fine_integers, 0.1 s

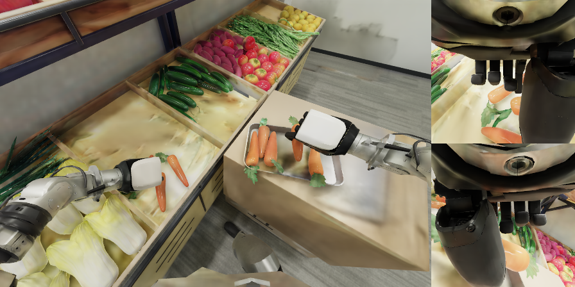R 373 -218 422, 46 12 -88, 29 91 28, 31, tips -28 85 182, -25 132 192, -32 92 126, -46 99 117, -68 102 119. L 291 280 329, 5 25 -97, -24 94 23, 70, tips -66 -64 183, -69 -151 190, -57 -90 120, -70 -97 107, -91 -102 104. Camera 77 22 830, 58 3 -81, 0 -100 -4
37257,-21797,42213,4910,26324,2925,3128,-2797,8532,18230,-2468,13152,19159,-3165,9204,12621,-4590,9893,11737,-6798,10172,11868,29138,27960,32907,-3611,30201,3793,7026,-6561,-6412,18253,-6883,-15101,18974,-5702,-9020,12027,-6950,-9705,10667,-9071,-10208,10359

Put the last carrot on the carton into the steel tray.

37388,-21166,42226,4298,26360,3357,0,-2798,8521,18236,-2469,13157,19161,-3164,9205,12619,-4590,9893,11737,-6798,10172,11867,29123,27966,32885,-3614,30207,3789,6859,-6562,-6401,18255,-6883,-15103,18974,-5699,-9021,12023,-6948,-9707,10662,-9071,-10208,10359
